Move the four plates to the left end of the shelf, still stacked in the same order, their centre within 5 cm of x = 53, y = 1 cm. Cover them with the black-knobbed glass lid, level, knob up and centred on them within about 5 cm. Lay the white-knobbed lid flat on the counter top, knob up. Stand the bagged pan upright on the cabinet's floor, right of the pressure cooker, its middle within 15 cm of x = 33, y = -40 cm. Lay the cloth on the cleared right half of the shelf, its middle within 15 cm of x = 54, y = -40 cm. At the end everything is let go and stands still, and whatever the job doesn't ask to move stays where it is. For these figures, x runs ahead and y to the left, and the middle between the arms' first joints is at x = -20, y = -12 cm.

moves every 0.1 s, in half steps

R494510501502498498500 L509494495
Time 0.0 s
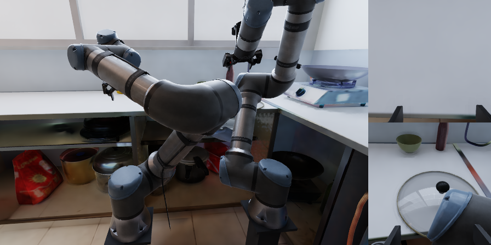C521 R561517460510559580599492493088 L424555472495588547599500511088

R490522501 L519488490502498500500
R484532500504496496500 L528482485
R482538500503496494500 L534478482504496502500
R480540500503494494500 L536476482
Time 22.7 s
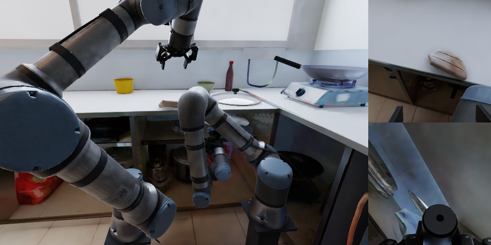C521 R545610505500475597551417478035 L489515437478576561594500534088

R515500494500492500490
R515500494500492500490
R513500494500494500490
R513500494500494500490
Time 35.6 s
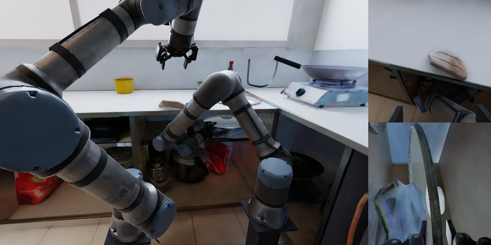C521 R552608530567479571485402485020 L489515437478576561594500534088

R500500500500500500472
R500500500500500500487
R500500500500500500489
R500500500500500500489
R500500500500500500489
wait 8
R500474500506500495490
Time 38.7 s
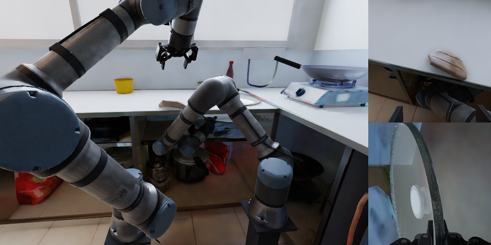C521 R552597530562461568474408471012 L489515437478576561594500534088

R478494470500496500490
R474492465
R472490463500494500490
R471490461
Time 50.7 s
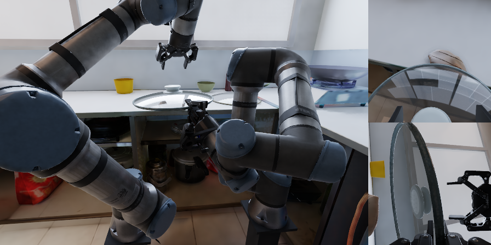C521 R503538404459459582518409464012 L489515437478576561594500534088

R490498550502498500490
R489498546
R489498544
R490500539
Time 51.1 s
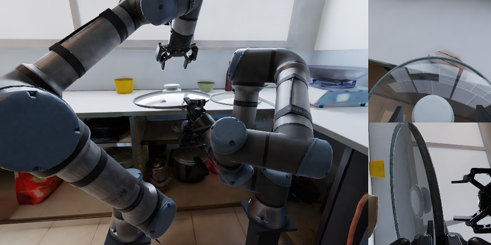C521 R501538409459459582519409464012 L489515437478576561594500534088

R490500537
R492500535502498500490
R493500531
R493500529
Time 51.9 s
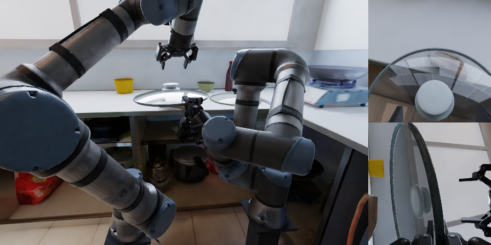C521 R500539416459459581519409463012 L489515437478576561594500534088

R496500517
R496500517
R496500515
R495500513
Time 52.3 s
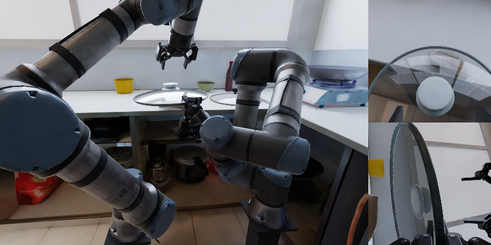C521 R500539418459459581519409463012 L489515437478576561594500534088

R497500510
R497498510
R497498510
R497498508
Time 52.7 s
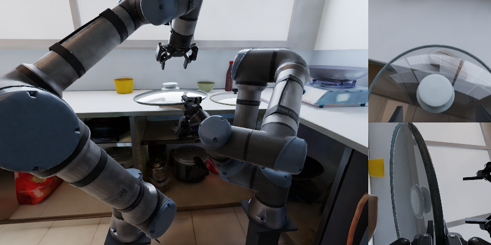C521 R500539420459459581519409463012 L489515437478576561594500534088

R497500508
R497500508
R497500508502498500490
R497500508
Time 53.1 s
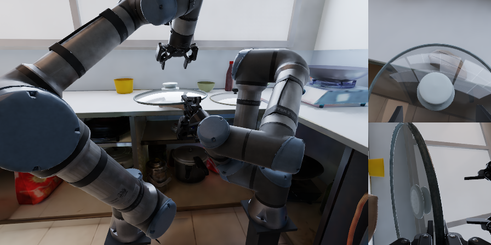C521 R499539421459458581519409463012 L489515437478576561594500534088

R497500508
R497500508
R497500508
R497500506
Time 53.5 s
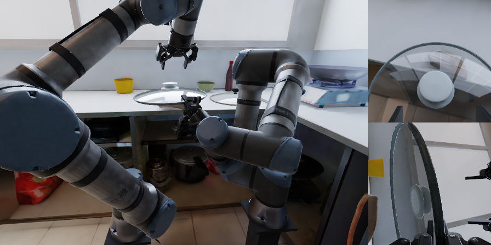C521 R499539422458458581519409463012 L489515437478576561594500534088

R498500504
hold
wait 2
L497510506
L494518515
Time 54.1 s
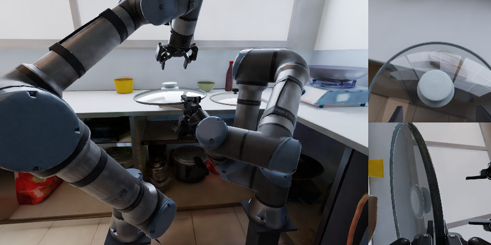C521 R499539422458458580519409463012 L489515438478576561594500534088

L492528521
L491532527
L491536529
L492538531
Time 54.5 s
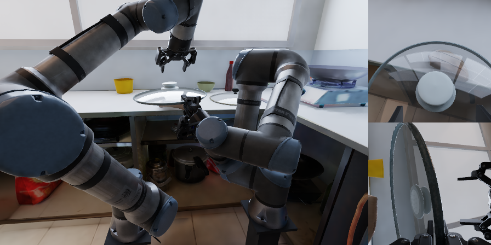C521 R499539422458458580519409462012 L488518440478576561594500534088

L493532525
L493532525
L491532525
L491532527
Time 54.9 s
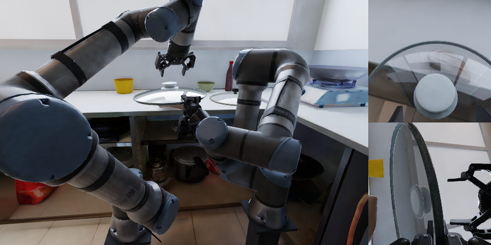C521 R499539422458458580519409462012 L487523444478576561594500534088

L491532527
L491530525
L493528523
L492526521
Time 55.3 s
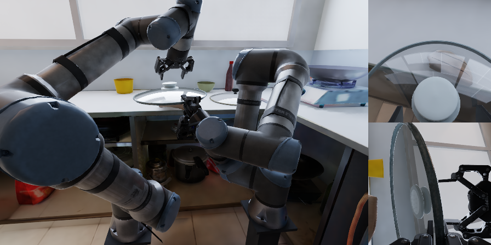C521 R499539422458458580519409462012 L486527447478576561594500534088

L494522517
L496520517
L496518515
L495518513
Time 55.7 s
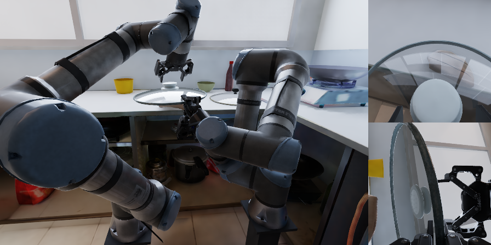C521 R499539422458458580519409463012 L486529449478576561594500534088

L495516513
L495514511
L495514511
L497512510
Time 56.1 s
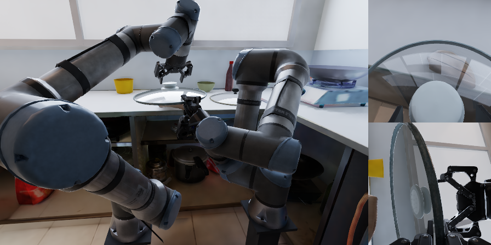C521 R499539422458458580519409463012 L485531450478576561594500534088

L497510508
L497510508
L497508506
L497508506
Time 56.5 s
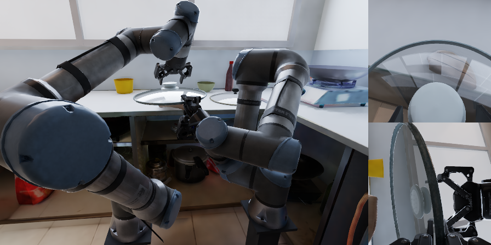C521 R499539422458458580519409463012 L485532451478576561594500534088

L499508506
L499508506
L498508504
L498506504
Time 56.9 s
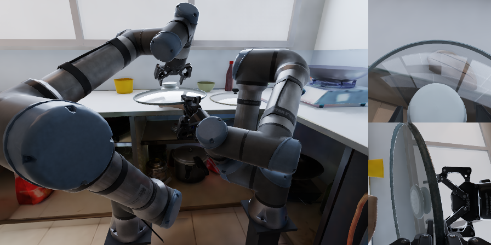C521 R499539422458458580519409463012 L485533452478576561594500534088

L498506504
L498506504
L497506506
L497506506
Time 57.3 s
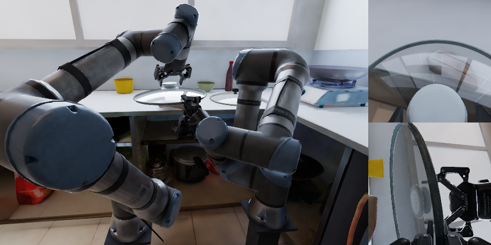C521 R499539422458458580519409463012 L484534452478576561594500534088

L496506504
L498506504500500500460
L500504502500500500460
L500502502500500500460
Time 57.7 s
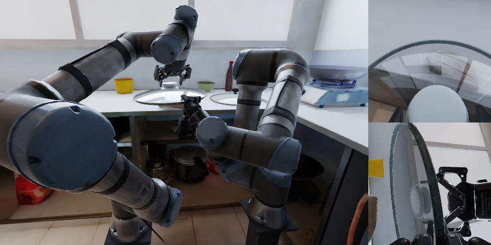C521 R499539422458458580519409463012 L484534453478576561594500534082

hold
L500502500500500500460
L500502500500500500460
L500500500500500500460
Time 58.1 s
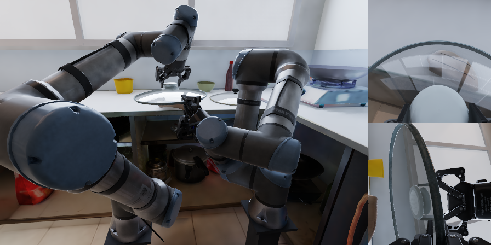C521 R499539422458458580519409462013 L484534453478576561594500534073

L500500500500500500460
hold
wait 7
R498500500500500500540
R498500500500500500540
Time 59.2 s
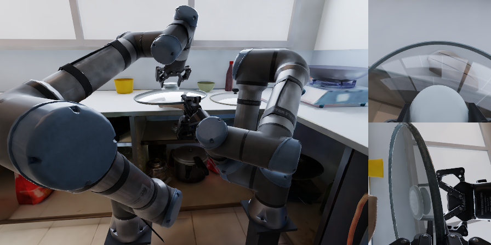C521 R499539422458458580519409462013 L484534453478576561594500534073

R498500500500500500540
R498500500500500500540
R500502500500500500540
R500502500500500500533
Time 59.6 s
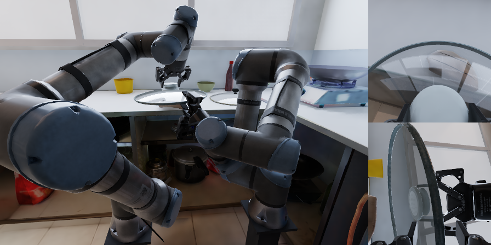C521 R499539422458458580519409462052 L484535453478577560594500534073

R500500500500500500519
R500500500500500500517
R500500500500500500509
hold
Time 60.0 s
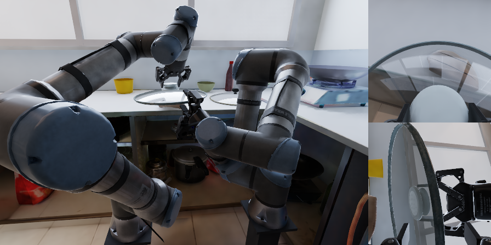C521 R499539422458458580519409462070 L484535453478577560594500534073

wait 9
L495500511
L488498521
L481496530
L478496537
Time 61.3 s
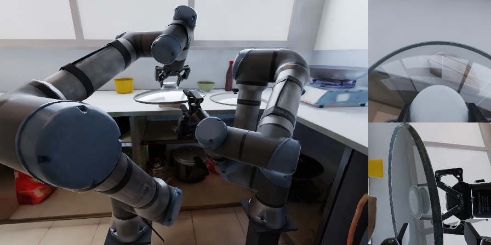C521 R499539422458458580519409462070 L483534455478576560594500534073

L477496541
L477496543
L475496543
L475494543
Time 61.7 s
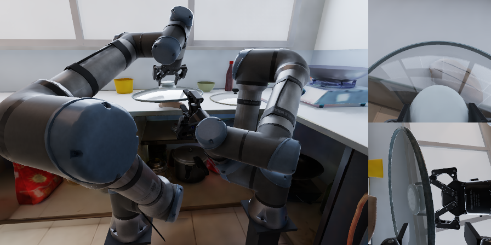C521 R499539422458458580519409462070 L481534459478577560594500534073

R505508507496502500500 L473496541500498500490
R510516513494502501500 L470496540500496500490
R512524519490504501500 L466498538
R517530522488504501500 L466500536500494500490
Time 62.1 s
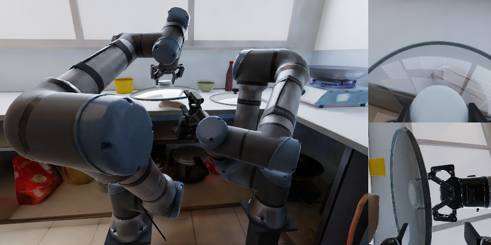C521 R500540423459459581519409464070 L477533464477577560593500536073

R517532524486504502500 L464500536500494500490
R519534524486506502500 L464500534500494500490
R519534524486506502500 L464500534500494500490
R517532524488506501500 L466500534
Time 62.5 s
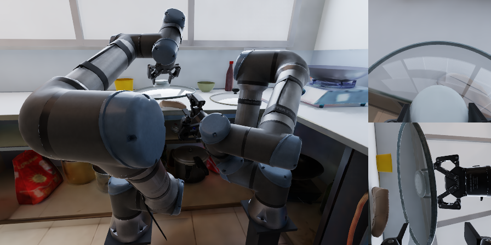C521 R501543426460463584519407468070 L473533468476577559593500538073

R517532522488506501500 L463502532500494500490
R517532524488506501500 L463502530500492500490
R517532524488506503500 L461504531500492500490
R517532524488506503500 L459504529500492500490
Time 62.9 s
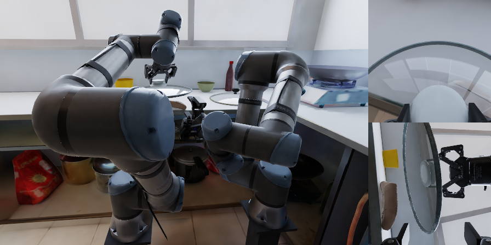C521 R504548429463467587519406473070 L468534472474577558591500541073

R517532524486506504500 L459504529500492500490
R519532524486506502500 L459506529500492500490
R519532526486506502500 L459506529500492500490
R519532526486506502500 L459508529500492500490
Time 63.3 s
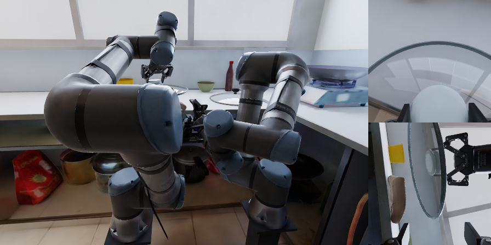C521 R506551432465472590519404477070 L463534475472577558590500544073

R517532524488506503500 L459508529500492500490
R517532524488506503500 L459508529500492500490
R517532524488508503500 L459508529500492500490
R517532524488508503500 L459508529500492500490
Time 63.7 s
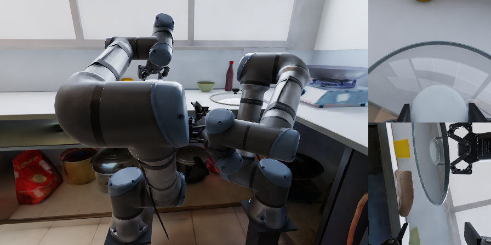C521 R508555434468476592520404482070 L458535478470577557588500547073

R517532524488508503500 L457508529500492500490
R517532524488508503500 L457508531500492500490
R517532524486508504500 L457508531500492500490
R517532524486508504500 L459508529500492500490
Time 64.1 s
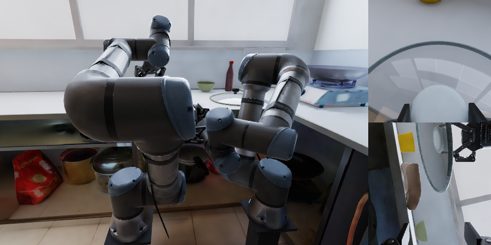C521 R509558437471480593520403485070 L454535482468577556587500550073

R517532524486508504500 L459506529500492500490
R517532522488508503500 L459506529500492500490
R517532522488508503500 L459506529500492500490
R515530522489508505500 L459504529500492500490
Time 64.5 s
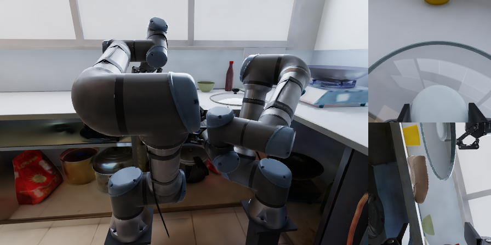C521 R511563440475485596522403490070 L448536485466577554585500553073

R515530522489508505500 L459504529500492500490
R515530522489510505500 L459504529500492500490
R515530522489510505500 L457504529500492500490
R515530522488510503500 L459504529500492500490
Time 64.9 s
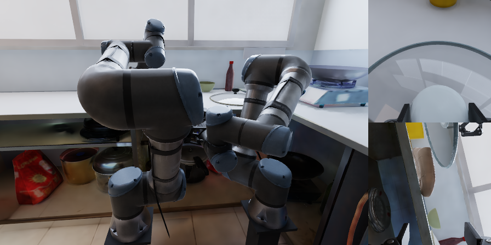C521 R513566443479489597523403494070 L443537489464577553583500556073

R515530522489510505500 L459504529500492500490
R515530522489510505500 L459504529502492500490
R515530522489510505500 L459504529502492500490
R515530522489510505500 L457504529502492500490
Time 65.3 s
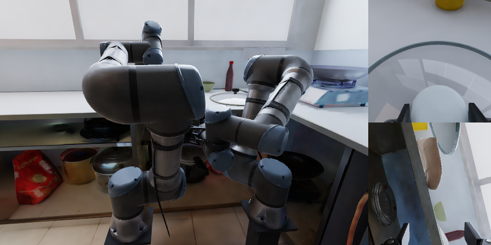C521 R515570445483493598525403497070 L438538492463577552581500559073

R515530522489510505500 L457504529500492500490
R515530522489510505500 L457504529500492500490
R515530522491510505500 L457502529500492500490
R513530523491510505500 L459502529500492500490
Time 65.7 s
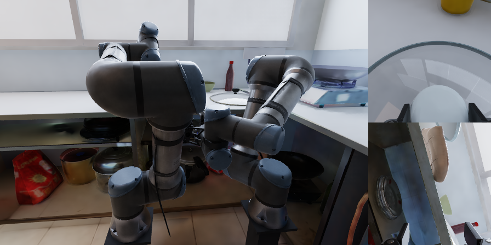C521 R517573448487497599527404500070 L433538495461577551579500562073

R513530523491510505500 L459504529500492500490
R513530523489510507500 L459504531500492500490
R515530522489510507500 L459506531500492500490
R515530522489510507500 L457506529500492502490
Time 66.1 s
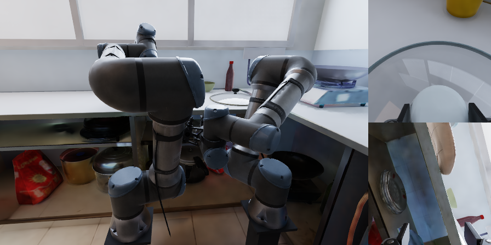C521 R518577451492501600530405503070 L429539499459577549577500564073

R515530522489510507500 L457506529500492502490
R515530522489512507500 L457506529500492502490
R515530522491512507500 L457504529502492500490
R512528521491510505500 L461504527502492500490
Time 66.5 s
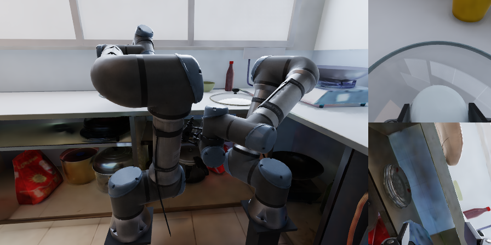C521 R520580453496505600533406506070 L424540502457577548575500567073

R512530521491512507500 L463508526502492500490
R515532522489512507500 L465512526500494500490
R515536524489514507500 L465516528500494500490
R517538526489514509500 L463518528500494500490
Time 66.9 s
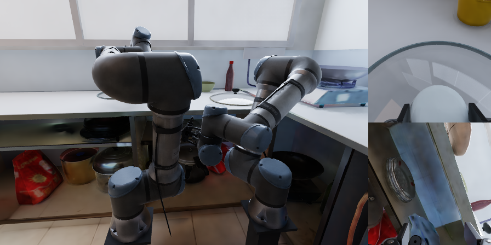C521 R522584456501509600536407508070 L419541505456577547573500569073

R517538528489514509500 L463518528500494500490
R517538528487514510500 L463518528500494500490
R513530523491512507500 L472514521
R513530523491512507500 L476518519
